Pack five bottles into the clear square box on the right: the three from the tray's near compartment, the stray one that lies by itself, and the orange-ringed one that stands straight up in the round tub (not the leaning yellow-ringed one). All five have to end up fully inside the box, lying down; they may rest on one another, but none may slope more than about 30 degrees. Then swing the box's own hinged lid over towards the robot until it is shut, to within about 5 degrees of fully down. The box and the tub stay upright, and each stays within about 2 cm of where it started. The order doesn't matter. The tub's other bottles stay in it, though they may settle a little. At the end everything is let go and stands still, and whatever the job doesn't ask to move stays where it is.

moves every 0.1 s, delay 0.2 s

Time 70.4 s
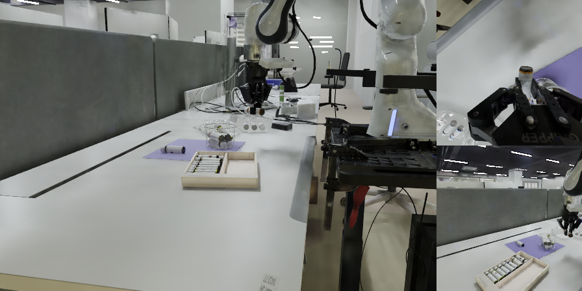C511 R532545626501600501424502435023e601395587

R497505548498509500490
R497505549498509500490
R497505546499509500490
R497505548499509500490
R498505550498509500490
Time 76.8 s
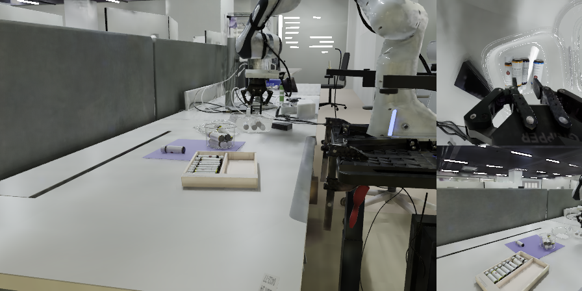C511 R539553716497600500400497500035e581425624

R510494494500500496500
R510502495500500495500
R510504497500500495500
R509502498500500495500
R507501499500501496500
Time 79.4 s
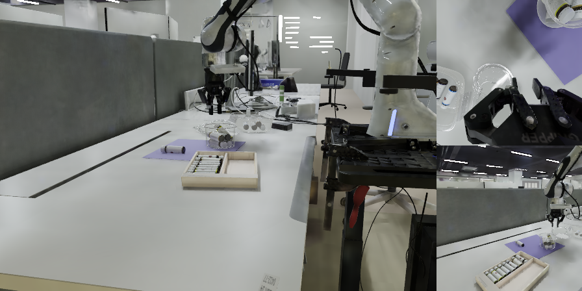C511 R490552661504600499422503437035e570422603

R434509367500453504500e483507461
R456508409501467504500e488507473
R458507394500463504500e488507470
R468506413500469504500e491506475
R477505443499478504500e494506485
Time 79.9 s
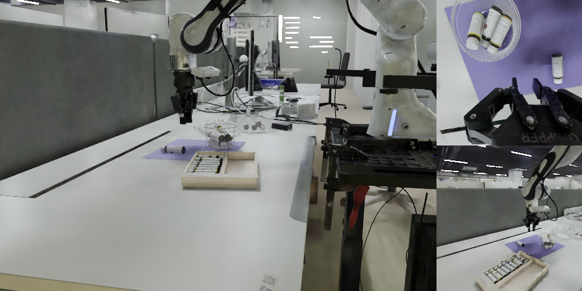C511 R471553619504600500457502410035e565422590

R485505473500487504500
R490505497500493504500
R492505507500495503500
R493505507499496503500
R492505504499497503500
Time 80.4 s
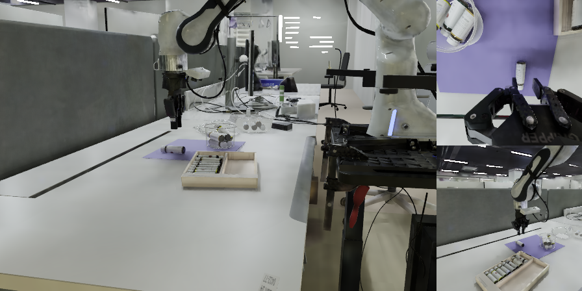C511 R466553600503600501476502403035e563423584

R493505501499498503500
R495504498
R497502496
R498500496
R499498497
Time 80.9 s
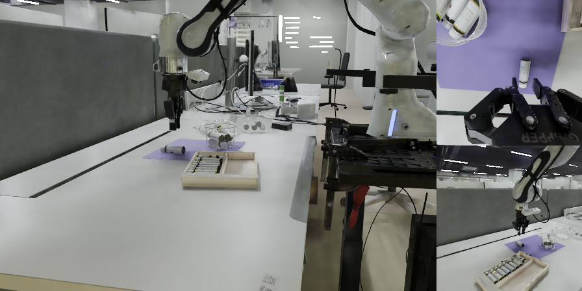C511 R465554602501600501479501402035e563424585

R500498499
hold
hold
R502499499
R502499498
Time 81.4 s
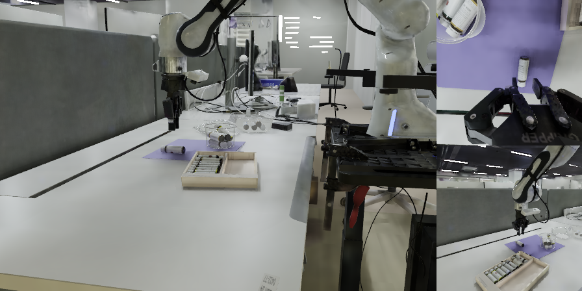C511 R464554601500600501479501402035e563424585

R502499498
R502499499
R502499499
hold
hold
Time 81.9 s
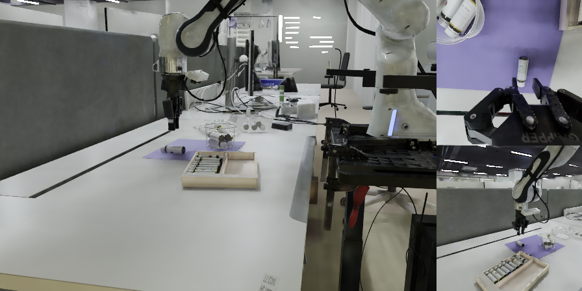C511 R464554601500600500478500402035e562425585

R502513497500501500500
R503524495500502500500
R503526495
R501531496501503500500
R500530497501503500500
R498527497501503501500
R496521498501504501500
R495518499502503501500
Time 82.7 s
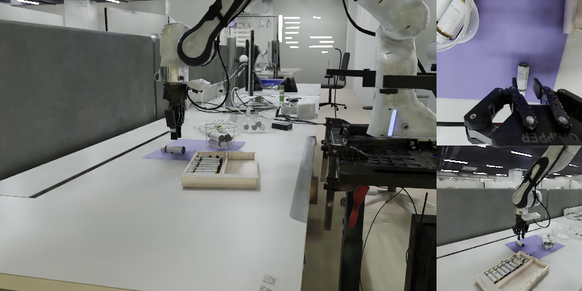C511 R466563600501600499478499402035e560428585

R494516499502503501500
R493514500502503501500
R493514500502503501500
R493514501502503501500
R493514501502503501500
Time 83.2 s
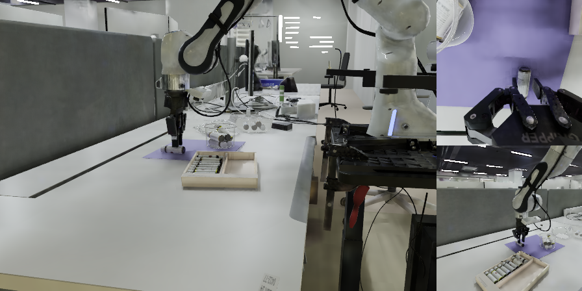C511 R467568599501600499478499403035e559430585

R493513501502503501500
R492510501502503501500
R492508501501503501500
R492506500501503501500
R493505500501503501500
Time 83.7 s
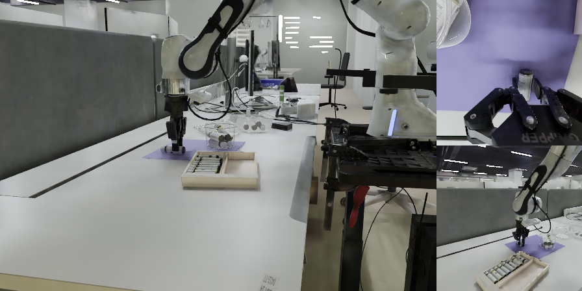C511 R467571599501600499477499403035e558432585

R493505500502503501500
R494504500502503501500
R494504500
R496504501
R498502503
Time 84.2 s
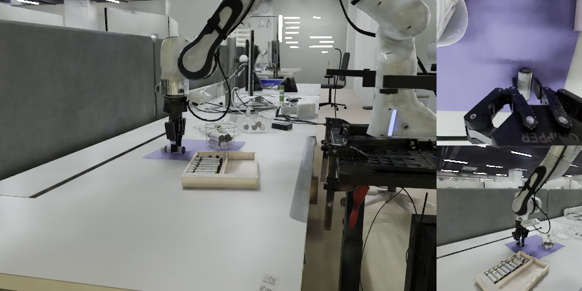C511 R465571599501600499475499403035e557433585

R500501504
R501499503
R501498502
R501498501
hold
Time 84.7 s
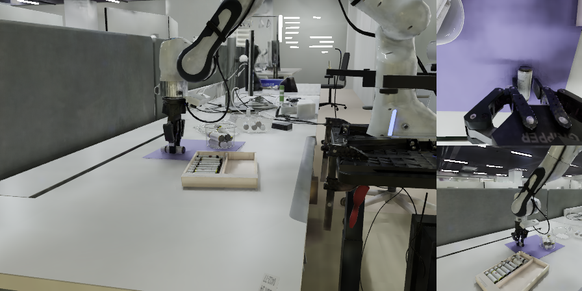C511 R465572599500600500474500403035e556434585

hold
R502499501
hold
hold
hold
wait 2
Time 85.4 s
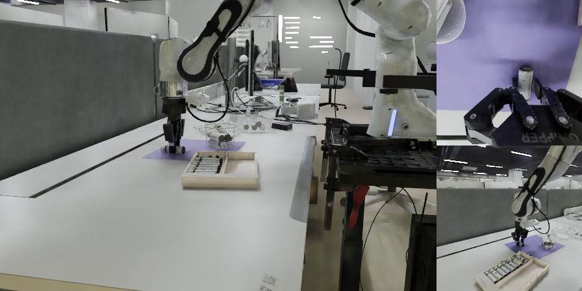C511 R465572599500600501475501403035e556434584

hold
R501499500499500500465
R501499500499500500465
R501498500499500500468
R501498500499500500477
R501493499499500500477
R501488499499500500477
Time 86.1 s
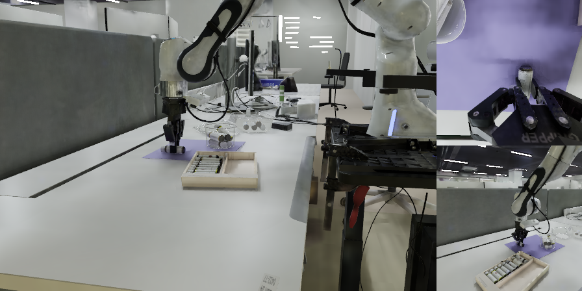C511 R465572600500600501475501403022e557434584

R502479498
R503471498
R507459501
R511449504499501498490
R518445514499506498490
R524445523499510497490
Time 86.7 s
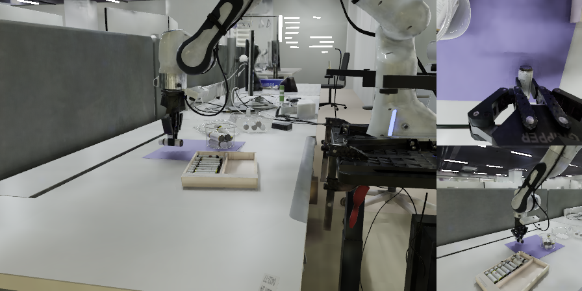C511 R463563600498600501474500403022e560429585

R529456529499513497490
R532467531499514498490
R532480531498514498490
R532490530498513498490
R530495530497513498490
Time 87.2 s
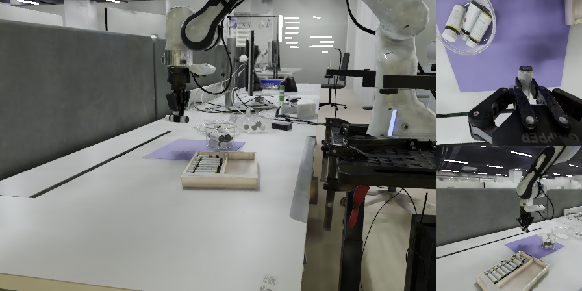C511 R469548613499600503461502408022e567419587

R528497529497513499490
R526497529497514500490
R525497530497514501490
R523496530497514501490
R522496531498514502490
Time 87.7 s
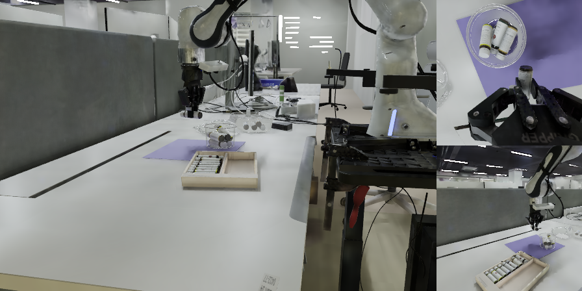C511 R479547626502600503449503414022e571415590

R521496531498513502490
R520497531498513502490
R520497531498513502490
R519497531498514503490
R519497532498514503490
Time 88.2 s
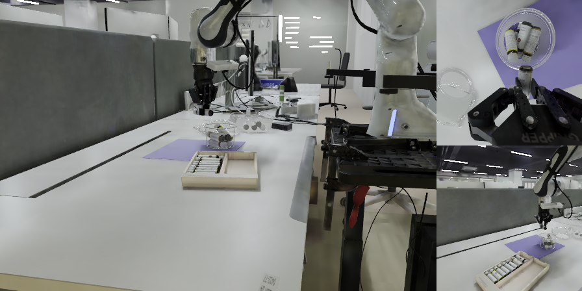C511 R488547640503600502436503423023e573414594

R519497532499514503490
R518497532499514503490
R518497532499513503490
R517497531499513503490
R517497532499513503490
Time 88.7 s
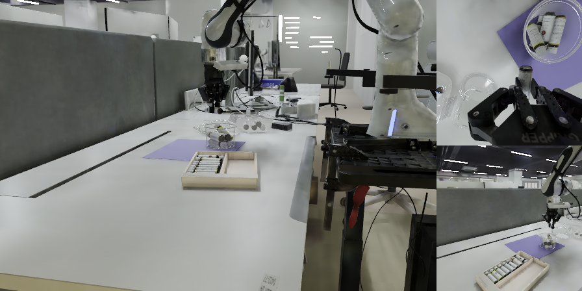C511 R498547656503600502423503436023e576413598

R517497533499514503490
R517497533499514503490
R516498534498514502490
R516499534498513502490
R515500534498513502490
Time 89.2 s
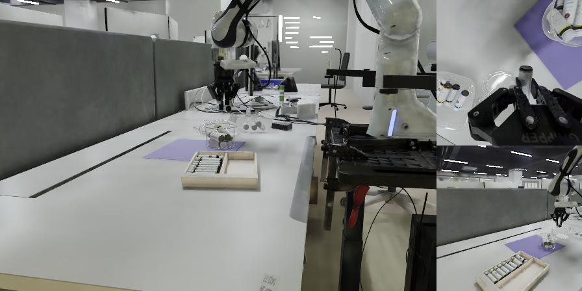C511 R506546668502600502415503448023e578413602

R514501535498513502490
R513501536498513502490
R511502538498513501490
R510503539498513501490
R510503539498513501490
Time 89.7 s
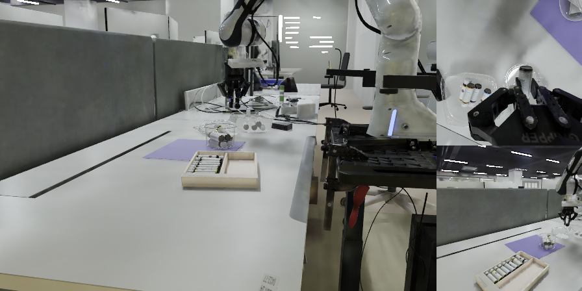C511 R516545681501600502408502462023e580413607

R510504538498513501490
R510504538498513501490
R510504539497513501490
R510504539497513501490
R510507539497513501490
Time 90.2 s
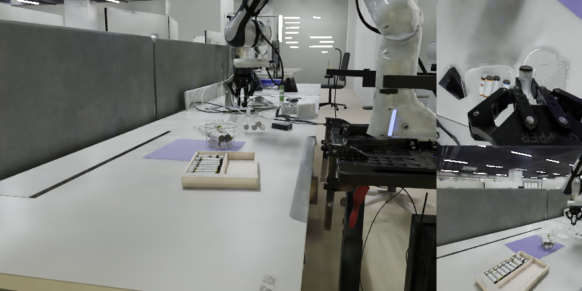C511 R525545696501600502403502477023e581416612

R510511539498513501490
R507520536498513501490
R505528532497513501490
R498525522497509501490
R494528516497506501490
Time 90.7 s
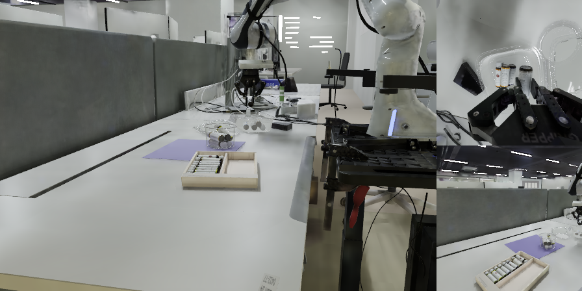C511 R533547709501600502400501493023e581420618

R491527511498503501490
R489522508498502501490
R488521506
R487520506
R487519505499501503490
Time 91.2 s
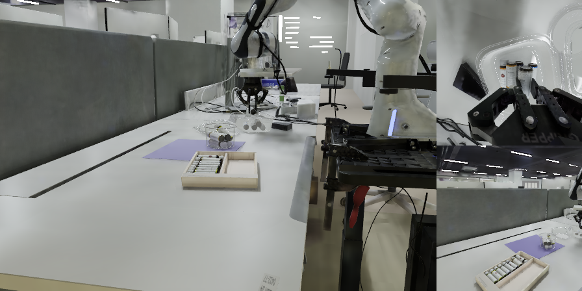C511 R536556713503600501400503499023e579426622

R487518505499501503490
R487516505499501503490
R487515506500500503490
R486515506500500504490
R486515506500500504490
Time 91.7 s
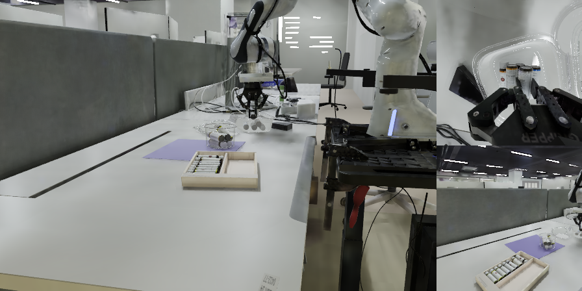C511 R536561713504600500400504500023e577430624

R487513505500500504490
R487510505500500503490
R487507505500500503490
R486506505500500504490
R487505505500500504490
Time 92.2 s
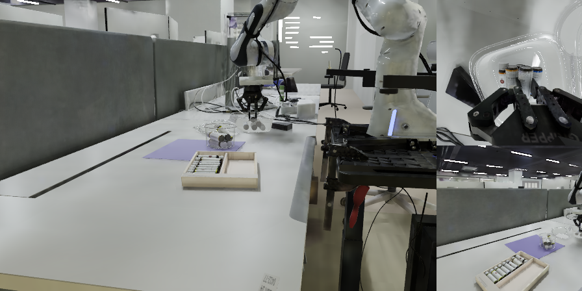C511 R536563714504600500400504500023e576431625

R487506505500500503490
R490506504
R493505503
R496503502
R499501501
